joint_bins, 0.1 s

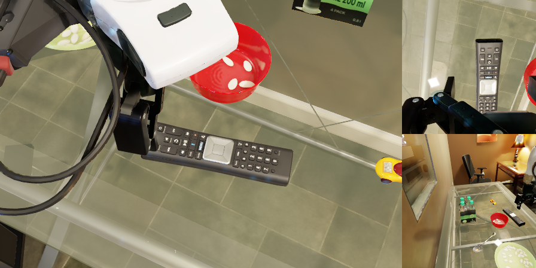R joints -5 10 -1 -134 0 144 12, 517 -50 131, 0 0 -100, 30 95 0, 87. Camera 544 -298 553, 3 45 -89, 100 -8 0

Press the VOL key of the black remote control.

128 128 128 128 128 128 128 254
